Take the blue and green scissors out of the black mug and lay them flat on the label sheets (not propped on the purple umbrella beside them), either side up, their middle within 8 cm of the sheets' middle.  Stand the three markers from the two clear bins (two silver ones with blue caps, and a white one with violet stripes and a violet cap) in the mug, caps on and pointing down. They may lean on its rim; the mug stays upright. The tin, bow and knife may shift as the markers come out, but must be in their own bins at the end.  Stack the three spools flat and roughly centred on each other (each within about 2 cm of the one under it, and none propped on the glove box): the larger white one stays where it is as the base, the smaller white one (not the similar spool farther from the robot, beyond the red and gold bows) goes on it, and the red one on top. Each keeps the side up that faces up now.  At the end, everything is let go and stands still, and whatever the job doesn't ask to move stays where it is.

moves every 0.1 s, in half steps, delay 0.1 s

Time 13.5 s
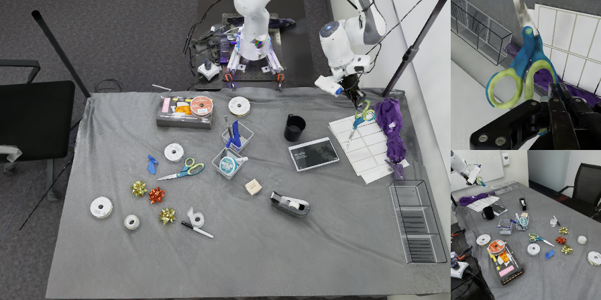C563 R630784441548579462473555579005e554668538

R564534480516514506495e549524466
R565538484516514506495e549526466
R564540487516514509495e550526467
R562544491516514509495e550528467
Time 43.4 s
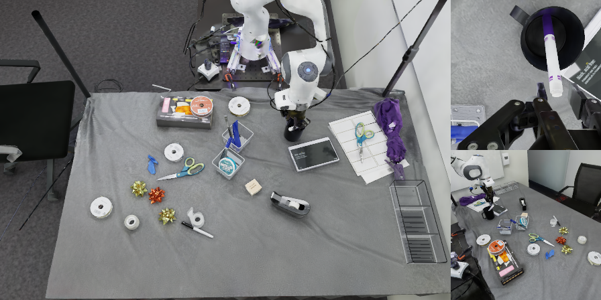C563 R567809437502600502573500431031e546670527

R381462536496592501500
R363478549496610498500
R354488553495620496500
R353492551494624495500
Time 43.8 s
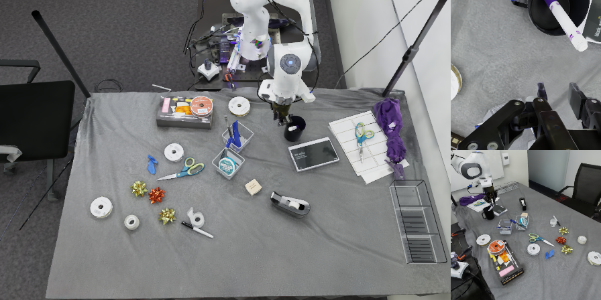C563 R550804439503600500535499406031e539667533

R355494550491626494500
R358496548491626494500
R360496547491628491500
R364498543493626490500
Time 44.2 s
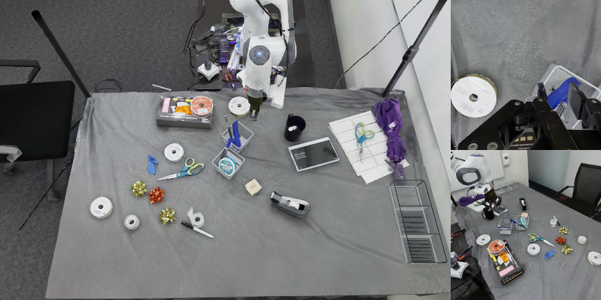C563 R528803445504600497471498404031e532665539

R368500541492622489500
R389506533493606490500
R409512527493592490500
R442518518494568492500
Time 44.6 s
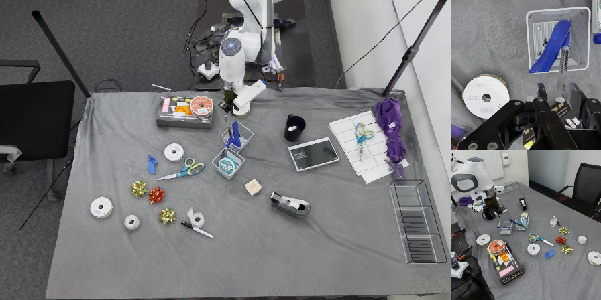C563 R507804450505600492423499436031e527665543

R464522511494548495500
R481520504496530498500
R490518502496518501500
R493514500497512502500
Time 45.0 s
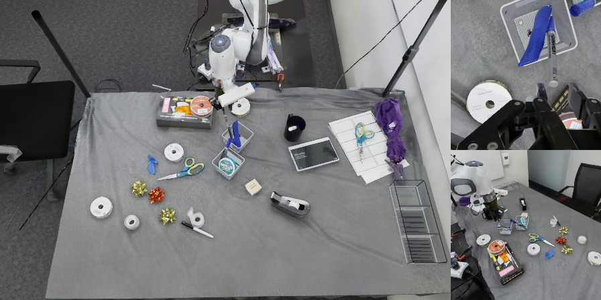C563 R501805452507599490411501455031e526665543

R493512500497508502500
R496510501497506502500
R496510501497506502500
R496508501
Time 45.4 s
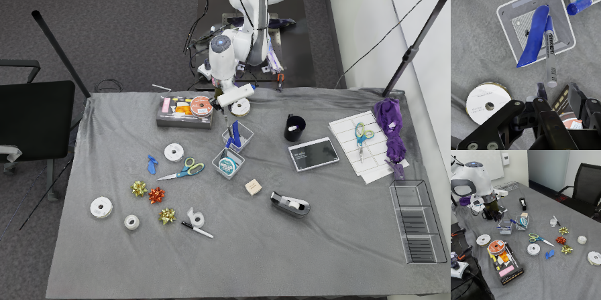C563 R501805452506599489410501457031e526665543

R497506502
hold
hold
hold
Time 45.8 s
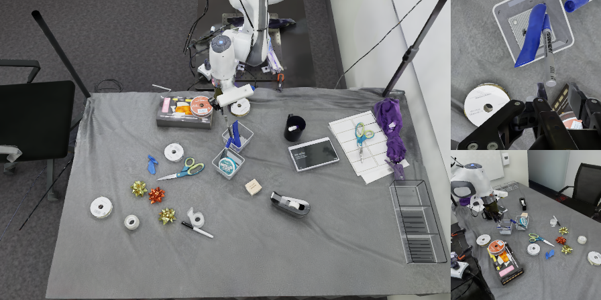C563 R500807453505599488409500459031e526665542

hold
hold
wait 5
R500510497
R501520494
